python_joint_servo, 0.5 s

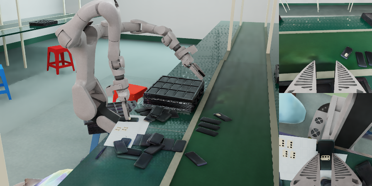R joints 52 -2 -154 -145 -1 -16 19, 306 -86 26, 17 5 -98, -27 96 0, 35. L joints -2 80 88 -110 -112 37 35, 675 336 194, 71 -4 -70, -6 -100 0, 60. Camera 953 -1671 799, -32 88 -34, 94 34 0
right.servo_j([0.903, -0.029, -2.696, -2.525, -0.019, -0.272, 0.331])
right.gripper.move(0.035)
left.servo_j([-0.027, 1.396, 1.543, -1.925, -1.955, 0.647, 0.604])
left.gripper.move(0.060)

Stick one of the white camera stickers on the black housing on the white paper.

right.servo_j([0.909, -0.035, -2.697, -2.456, -0.021, -0.194, 0.330])
right.gripper.move(0.027)
